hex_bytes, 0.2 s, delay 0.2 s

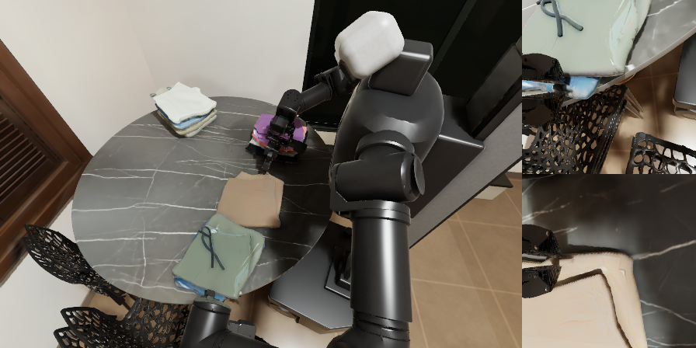R 16 819 702, -27 95 -15, -31 -23 -92, 9. L -170 830 172, -16 87 46, -27 41 -87, 10. Camera 866, 0 77 64, 100 0 0

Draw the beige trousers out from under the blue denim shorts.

7FD7E47FD800800800FFF8077FF801800800800FFF
